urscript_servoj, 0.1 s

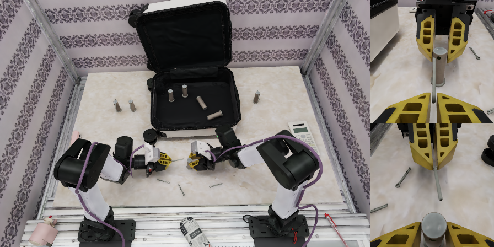R joints 31 102 35 25 -51 -36, 238 -5 54, -1 90 -44, 100 1 1, 20. L joints -13 102 19 51 65 29, 237 81 63, 10 -96 -24, -99 -11 1, 3. Camera -174 -15 977, 54 3 -84, -2 -100 -4
servoj([0.5386, 1.7749, 0.6118, 0.4329, -0.8841, -0.6247]) # right
rq_move(201) # right
servoj([-0.2232, 1.7855, 0.3344, 0.8963, 1.1302, 0.5030]) # left
rq_move(246) # left

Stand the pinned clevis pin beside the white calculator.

servoj([0.5413, 1.7858, 0.6214, 0.3958, -0.8637, -0.6336]) # right
rq_move(255) # right
rq_move(255) # left
